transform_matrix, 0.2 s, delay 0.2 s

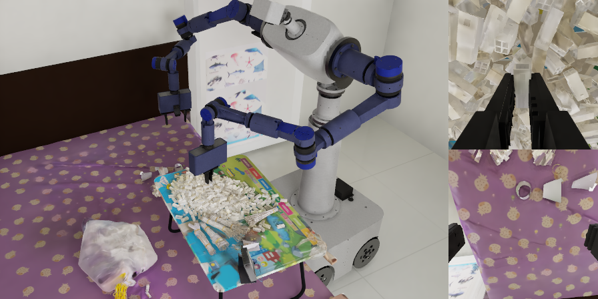R 372 -443 285, 1 0 -100, 97 -26 1, 82. L 527 87 342, 1 0 -100, -99 -11 -1, 8. Camera 1279 1296 1452, -46 -68 -56, -83 56 0
right matrix: 0.260 0.965 0.012 0.372 0.965 -0.261 0.004 -0.443 0.007 0.011 -1.000 0.285; gripper: 0.082
left matrix: 0.112 -0.994 0.007 0.527 -0.994 -0.112 0.003 0.087 -0.002 -0.007 -1.000 0.342; gripper: 0.008

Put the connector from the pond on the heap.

right matrix: 0.260 0.965 0.008 0.370 0.965 -0.261 0.000 -0.444 0.002 0.008 -1.000 0.282
left matrix: 0.112 -0.994 0.008 0.528 -0.994 -0.112 -0.003 0.087 0.003 -0.007 -1.000 0.341; gripper: 0.024
